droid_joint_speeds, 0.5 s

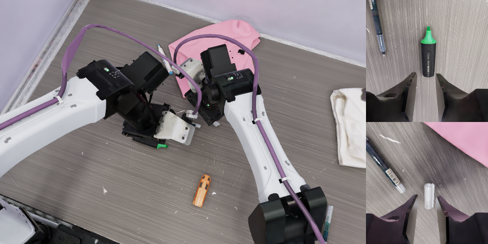R joints 35 147 138 -62 -8 -26, 436 17 34, 17 31 -94, 89 -46 1, 27. L joints -24 104 82 -58 18 63, 320 139 87, 2 -35 -94, -100 -3 -1, 26. Camera 148 -16 740, 32 12 -94, 34 -94 -1

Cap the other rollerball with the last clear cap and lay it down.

[0.00, 0.00, 0.00, 0.00, 0.00, 0.00, 0.69, 0.00, 0.00, 0.00, 0.00, 0.00, 0.00, 0.71]
